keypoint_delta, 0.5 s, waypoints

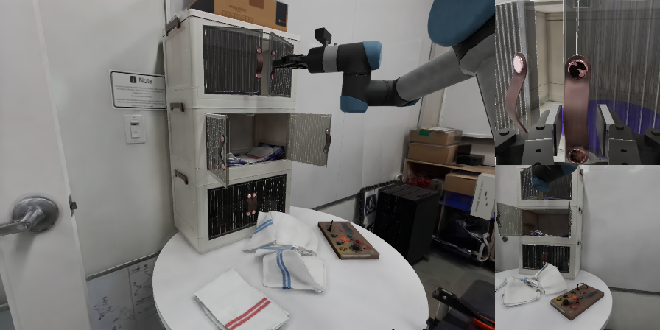R 106 -143 867, -85 0 53, 53 -1 85, 27. Camera 538, 0 23 97, 100 -1 0

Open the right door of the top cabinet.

R494501504497501497502501505
